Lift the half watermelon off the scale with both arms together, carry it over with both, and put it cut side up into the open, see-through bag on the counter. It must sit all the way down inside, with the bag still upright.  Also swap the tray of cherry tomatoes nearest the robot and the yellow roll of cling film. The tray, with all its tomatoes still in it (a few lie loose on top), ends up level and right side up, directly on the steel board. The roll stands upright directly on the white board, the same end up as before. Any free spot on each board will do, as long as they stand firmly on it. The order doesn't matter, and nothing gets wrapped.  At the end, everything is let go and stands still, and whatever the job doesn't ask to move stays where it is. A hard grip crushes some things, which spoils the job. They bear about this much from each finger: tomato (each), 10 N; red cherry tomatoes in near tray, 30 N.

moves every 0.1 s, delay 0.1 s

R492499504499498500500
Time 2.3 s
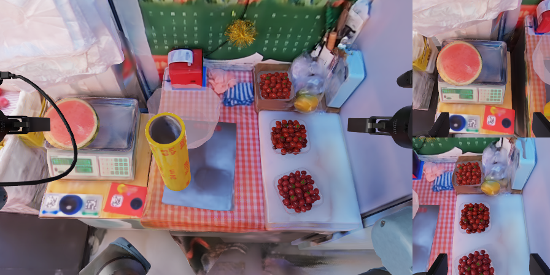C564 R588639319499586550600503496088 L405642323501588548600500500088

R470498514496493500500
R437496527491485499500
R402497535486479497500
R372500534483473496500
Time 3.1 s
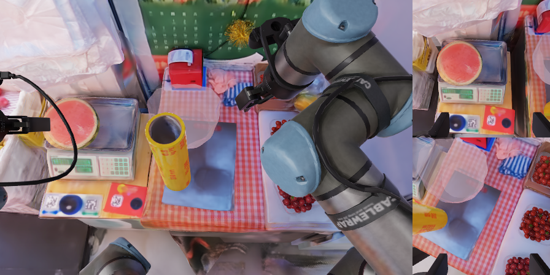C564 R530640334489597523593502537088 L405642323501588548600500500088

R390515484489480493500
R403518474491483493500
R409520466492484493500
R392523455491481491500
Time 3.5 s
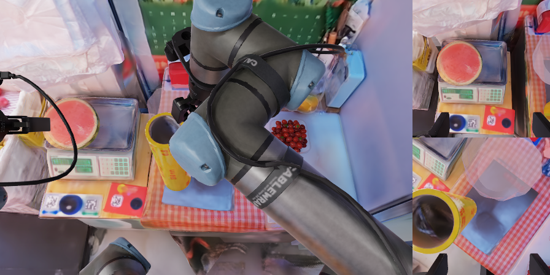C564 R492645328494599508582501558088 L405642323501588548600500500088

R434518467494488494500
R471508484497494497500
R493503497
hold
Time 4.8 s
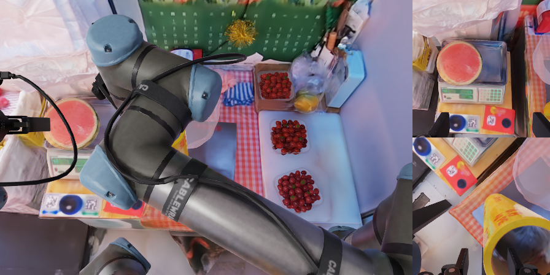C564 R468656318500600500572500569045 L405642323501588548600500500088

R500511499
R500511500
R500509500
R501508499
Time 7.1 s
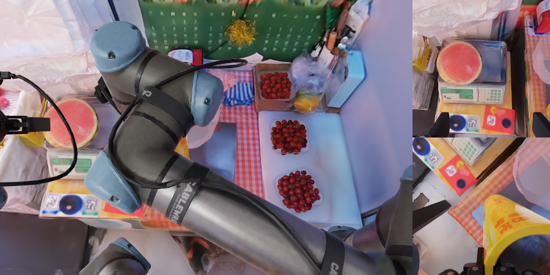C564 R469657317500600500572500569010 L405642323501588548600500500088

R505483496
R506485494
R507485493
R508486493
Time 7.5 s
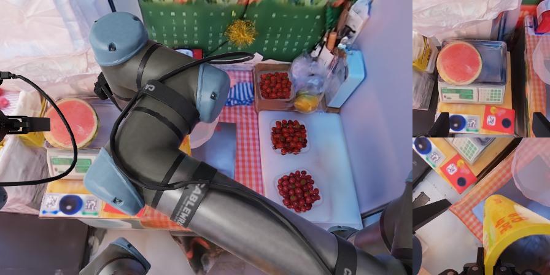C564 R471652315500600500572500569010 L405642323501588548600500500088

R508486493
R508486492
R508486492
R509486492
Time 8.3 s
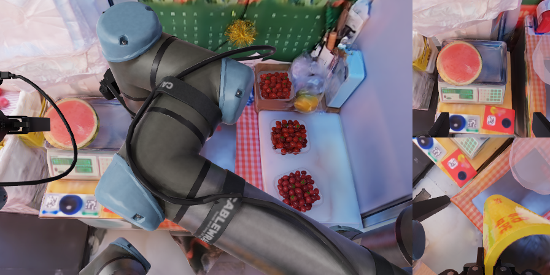C564 R477644310500600500572500569010 L405642323501588548600500500088

R509486492
R509486492
R509487492
R507488493
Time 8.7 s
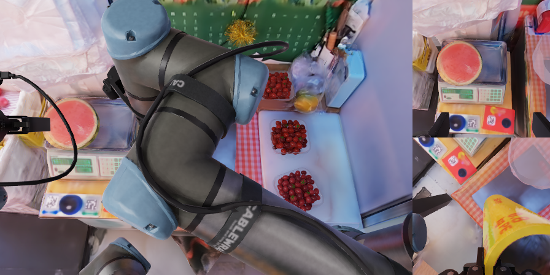C564 R480639307500600500572500569010 L405642323501588548600500500088

R506490494
R506490495
R506490494
R504493496
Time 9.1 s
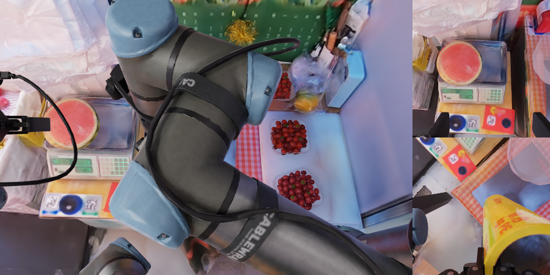C564 R483636305500600500572500569010 L405642323501588548600500500088

R501496498
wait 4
R502500504
R510500514
R522500530
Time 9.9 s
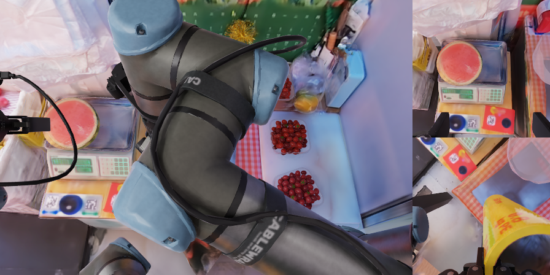C564 R484635305500600500572500569010 L405642323501588548600500500088

R535500546
R549500558500499500490
R564500566500498500490
R578500569
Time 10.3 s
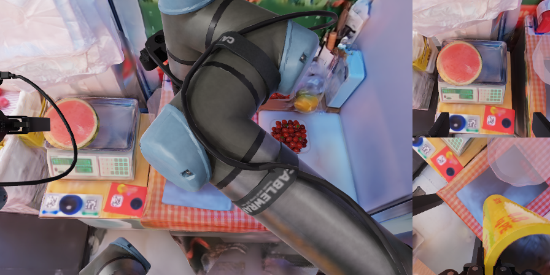C564 R498634321499600500572500570010 L405642323501588548600500500088

R591501569500498500490
R601501564500497500490
R610501557500497499490
R616501547
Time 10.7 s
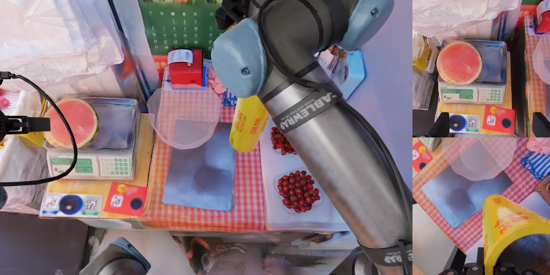C564 R532635344499600500569500572010 L405642323501588548600500500088

R618501536500498499490
R615501525
R607501515500497500490
R596502507
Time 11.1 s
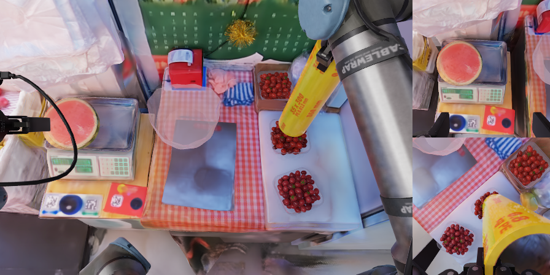C564 R574635355500600500568500574010 L405642323501588548600500500088

R580502501
R561501498
R537500498500499500490
R516500500
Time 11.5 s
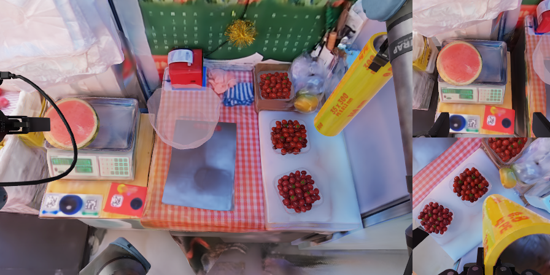C564 R601635354500600500567500575010 L405642323501588548600500500088

R504500501
hold
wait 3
R500506500
R500512500
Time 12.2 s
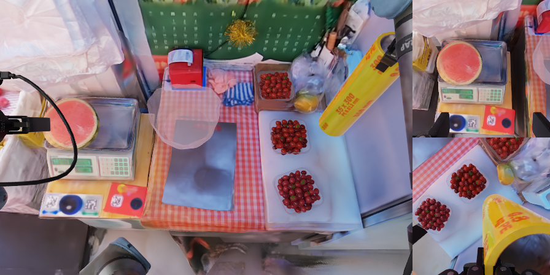C564 R604635354500600500566500575010 L405642323501588548600500500088

R500517500
R500515500
R500515499
R500515499
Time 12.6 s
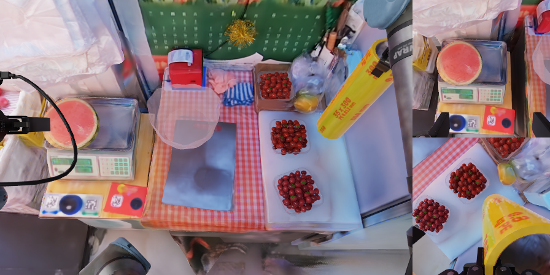C564 R604641355500600500566500575010 L405642323501588548600500500088

R500516499
R500516500
R500516500
R500515500
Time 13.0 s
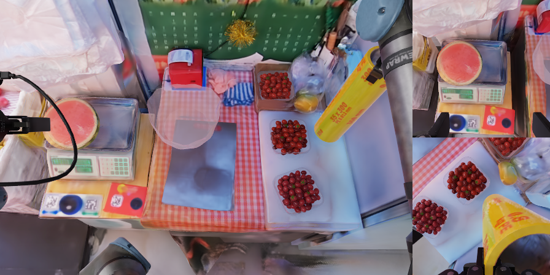C564 R604647355500600500566500575010 L405642323501588548600500500088

R500515499
R500515499
R500512499
R500510500
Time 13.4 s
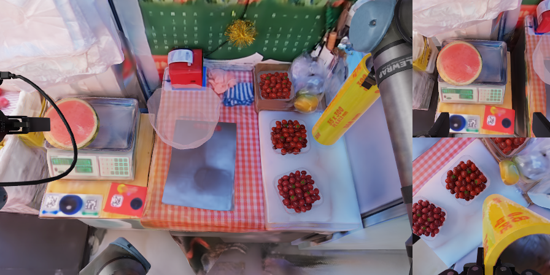C564 R604653354500600500566500575010 L405642323501588548600500500088

R500508500
R500509500
R500507500
R500506500
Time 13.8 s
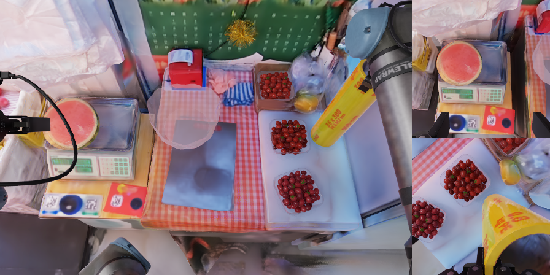C564 R604656355500600500566500575010 L405642323501588548600500500088

R500503500
R500503499
R500502499500500500540
R500501499500500500540
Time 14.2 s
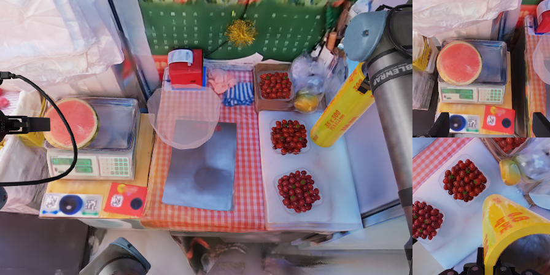C564 R604657355500600500566500575010 L405642323501588548600500500088

R500501500500500500540
R500500500500500500535
R500495500500500500522
R500490500499500500510
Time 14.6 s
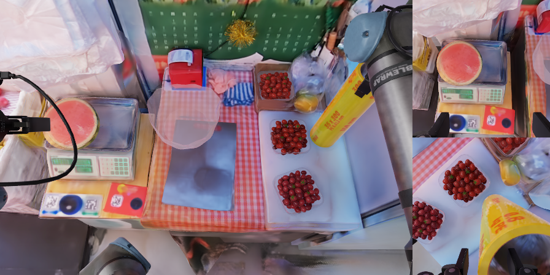C564 R604657355500600501566500575051 L405642323501588548600500500088

R500486500
R500486500
R500485499
R500484499
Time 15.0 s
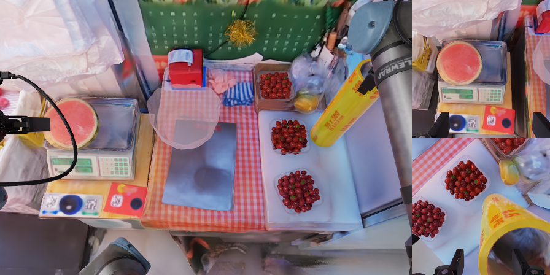C564 R604652355500600500566500575056 L405642323501588548600500500088

R500484500
R500485500
R500486500
R500487500
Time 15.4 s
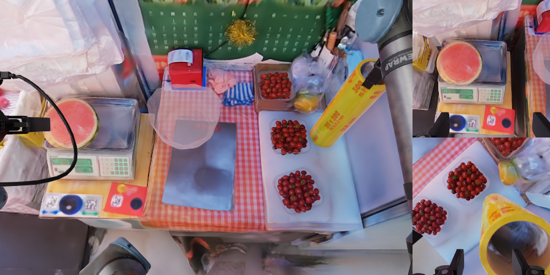C564 R604646354500600500566500575056 L405642323501588548600500500088

R500492500
R500497500
hold
hold
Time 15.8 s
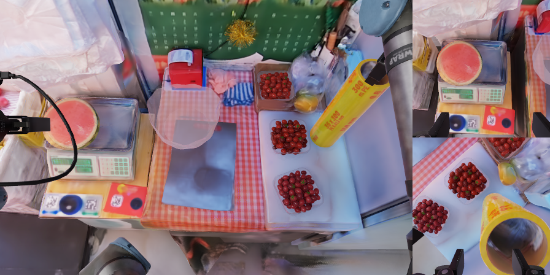C564 R604644355500600500566500575056 L405642323501588548600500500088

R500502494500498501500
R499505479499492502500
R498510460499484505500
R497513446498478506500
R497516442499476507500
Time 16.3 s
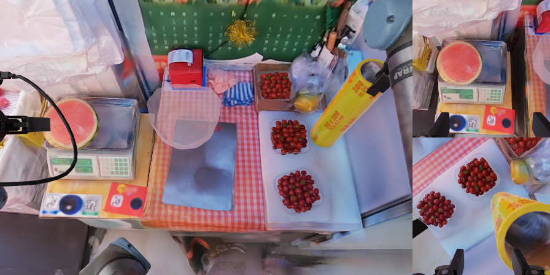C564 R603646346496600498556503583056 L405642323501588548600500500088

R497516448499479506500
R498512464500485505500
R498505483500493502500
R499501496
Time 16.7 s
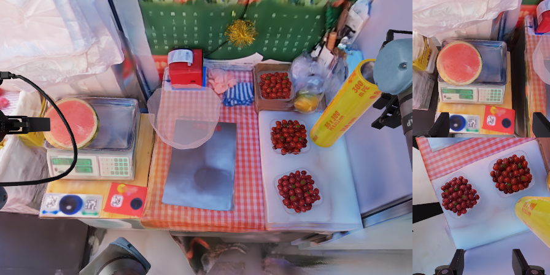C564 R602651329490599496535507593056 L405642323501588548600500500088

hold
hold
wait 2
R500506501500499501500
R499523504500495502500
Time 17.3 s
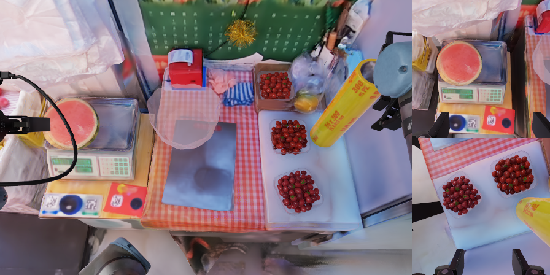C564 R601651329490599496534507594056 L405642323501588548600500500088

R497547507500488504500
R496571507500482505500
R495588502501478507500
R494599494501476508500
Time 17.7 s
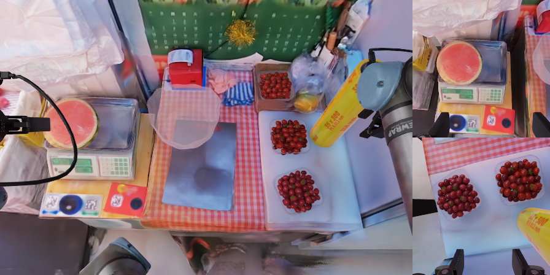C564 R600669331486599495518508598056 L405642323501588548600500500088

R493603484502475509500
R493599474502475509500
R493590467503476509500
R494575466503479508500
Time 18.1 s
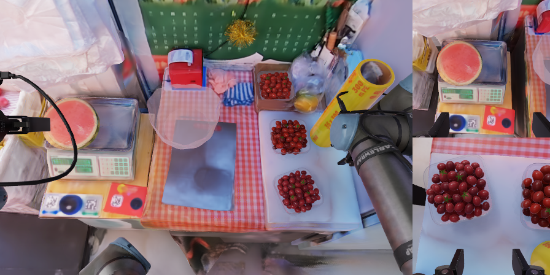C564 R598705325478597492487505599056 L405642323501588548600500500088

R494557469503484506500
R496535479502490504500
R498516490501496502500
R500504498
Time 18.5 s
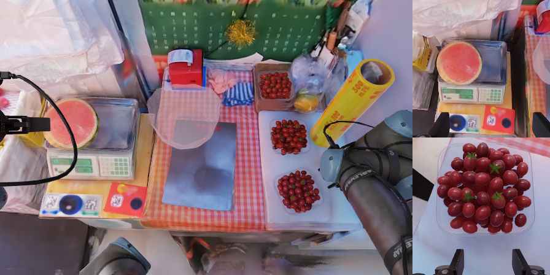C564 R596724315472596491468500595056 L405642323501588548600500500088

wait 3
L501501502
L505504507500503500500
L511508516499506500500
L519514525499510500500
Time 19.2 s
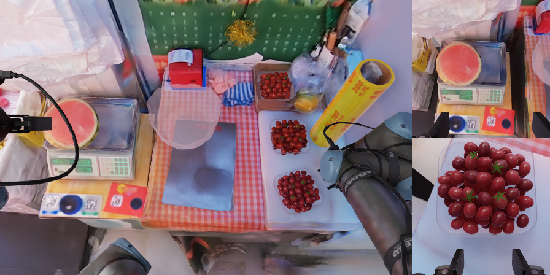C564 R596724315472596491468500595056 L406642324501588548600500498088

L528519533499512500500
L539524538499515500500
L551530542498517500500
L564536544498520500500
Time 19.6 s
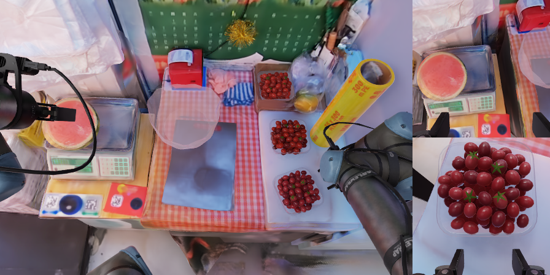C564 R596724315472596491468500595056 L417649335509588546598500482088

L577541542498521500500
L591547537498523500500
L604551528498523500500
L615556517498524501500
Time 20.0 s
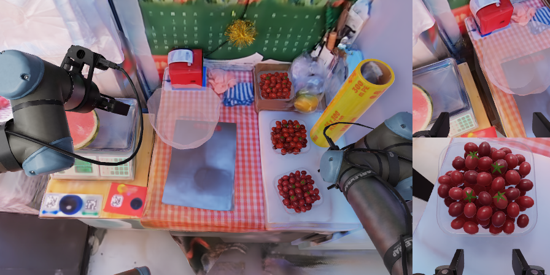C564 R596724315472596491468500595056 L446664349521589540590499456088

L622560503498524501500
L626562488499524501500
L626564473499524501500
L622563459499523501500
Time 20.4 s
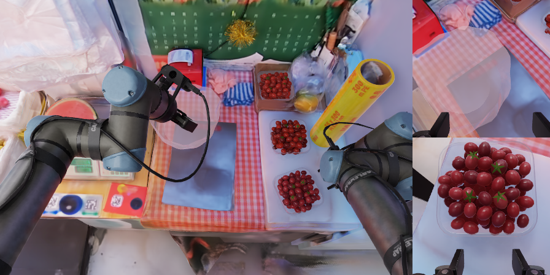C564 R596724315472596491468500595056 L490685348531590531573499431088

L614562448499522502500
L604559438499521502500
L591556433499519502500
L577550432499517501500
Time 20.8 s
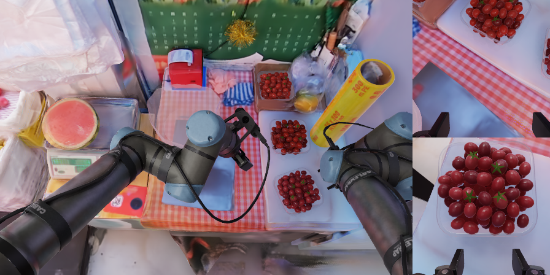C564 R596724315472596491468500595056 L530707328536591521551500414088

L563544437500514501500
L548536445500512501500
L533527457500509501500
L519517473500506500500
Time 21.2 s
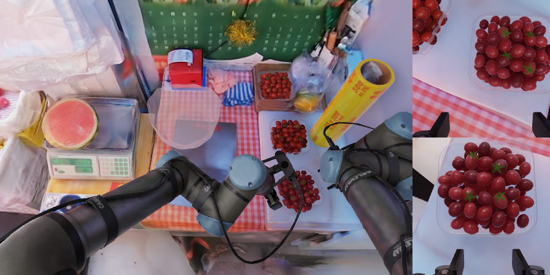C564 R596724315472596491468500595056 L552722306538591514535500406088

L508508488
L501503497
hold
hold
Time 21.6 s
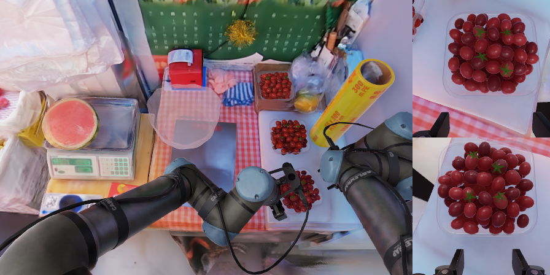C564 R596724315472596491468500595056 L555725301539591513532500405088

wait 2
R499506500 L501506499500500500468
R499511499 L502511499500500500468
R499515500 L503517498499500500469
R499515500 L502517499499500500485
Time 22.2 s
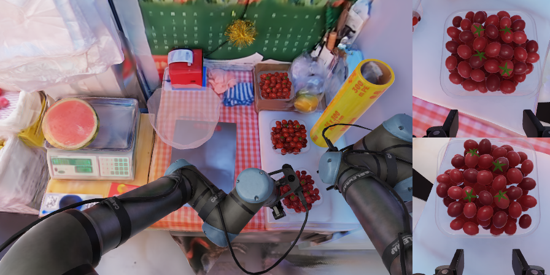C564 R595727314472596491469500595056 L555727301539591513532500405064

R498516500 L501518499
R498516500 L501517500
R497515500 L502517500
R496514499 L504516501
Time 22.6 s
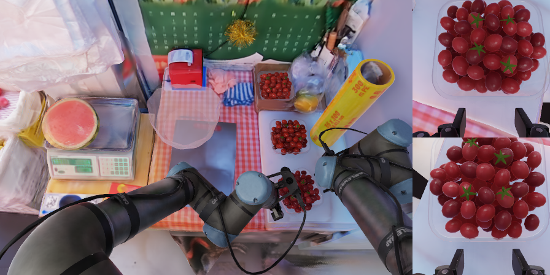C564 R595733314472596491469500595056 L556733301539591513532500405056

R496510499 L503511501
R496507499 L504508501
R495505499 L505505502
R493505498 L507506503
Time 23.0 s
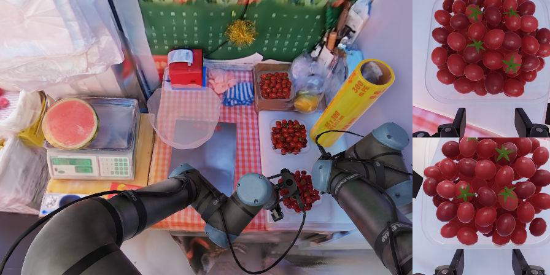C564 R594736314472596491469500595056 L557737301539591512532499405056

R492505498 L508505504
R494503499 L507502503
R495501499 L506500502
R496500499 L504498502
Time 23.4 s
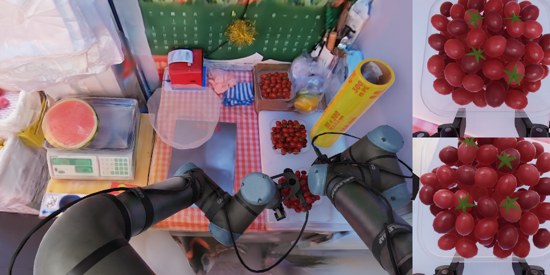C564 R591738313472596491469500595056 L559738302539591512532499405056

R496500499 L503499502
R497498500 L502497502
R498496500 L502496501
R498493500 L502493501
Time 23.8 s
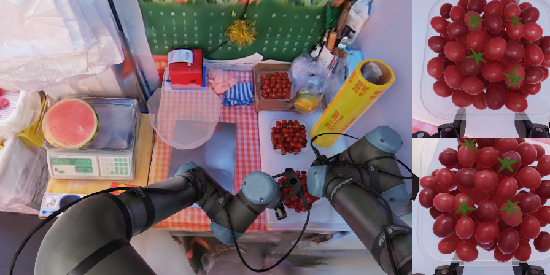C564 R591738313472596491469500595056 L560738302538592512532499405056

R498492501 L503490502
R498489501 L503486502
R498488501 L503485502
R498486501 L503483502
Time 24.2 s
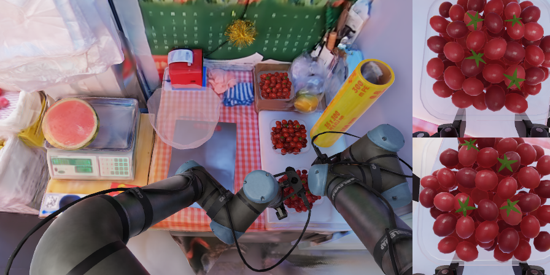C564 R591735313472596491469500595056 L560736302538592512532499405056

R498486501 L503483502
R498491501 L503487502
R498495501 L503492502
R498499500 L503496502
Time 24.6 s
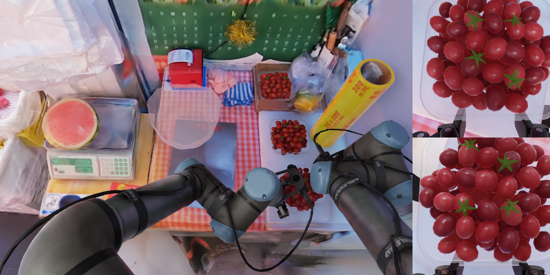C564 R591731313472596491469500595056 L560732302538592512532499405056

R498499500 L503496502
R498499500 L503496502
R498499500 L503496502
R498499500 L503496502
R498499500 L503496501
R498499500 L503496501
R498499500 L503496502
R498499500 L502496502
R498499500 L502496502
R498499500 L503496502
R496499501 L501496502
R494499501 L499496502
R490499502 L495497503
R488499502 L493497503
R484499502 L489497504
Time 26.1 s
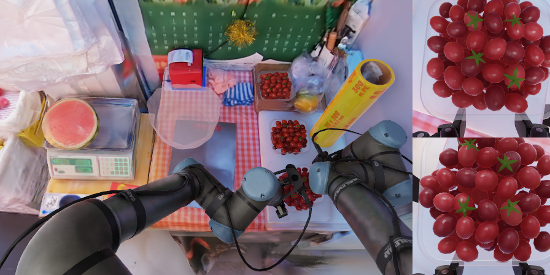C564 R589731313473596491469500595056 L558732302538592512532499405056

R482499502 L487496504
R481499503 L486496504
R481499503 L486496504
R481499503 L486496504
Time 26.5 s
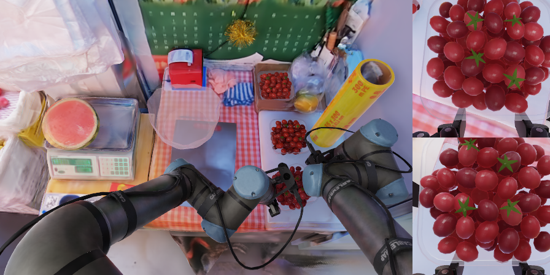C564 R584731314473596491469500595056 L553732303538592512532499405056

R481499503 L486497504
R481498503 L486496504
R482498503 L487497504
R482498503 L486497504
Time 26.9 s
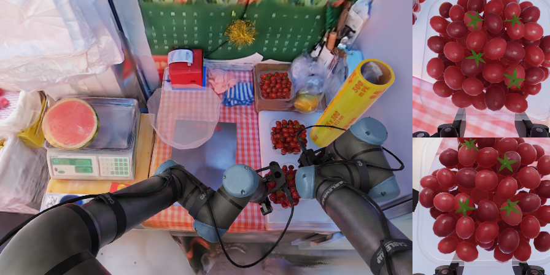C564 R578731315473596491469500595056 L547732304538592512532499405056

R482499503 L486497504
R481499503 L485497504
R481500503 L486497504
R481500503 L486498504
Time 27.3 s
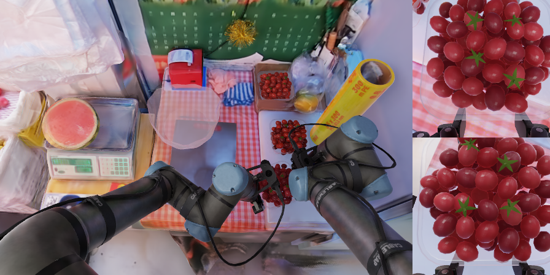C564 R573731316473596491469500595056 L541732306538592512532499405056

R481500503 L486497504
R481499503 L486497504
R481499503 L486497504
R481499503 L486498503
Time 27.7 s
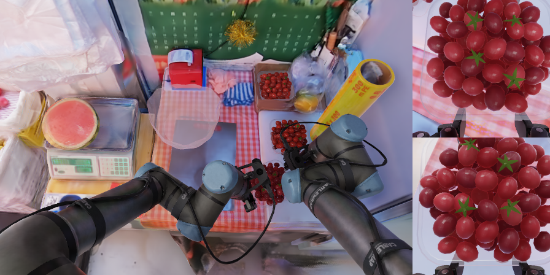C564 R567731318473596491469500595056 L536732307538592512532499405056

R481499503 L486497504
R481499503 L486497504
R481499504 L486498504
R481499504 L485498504
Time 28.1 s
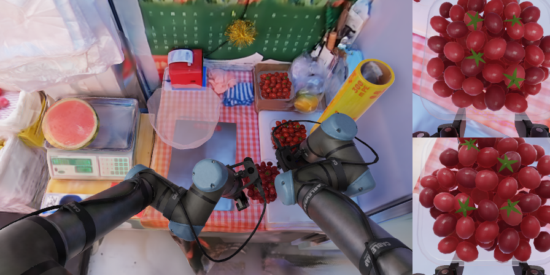C564 R561732319473596491469500595056 L530732308538592512532499405056

R480499504 L485498504
R480499504 L485498504
R481499503 L486499503
R482499503 L486498504
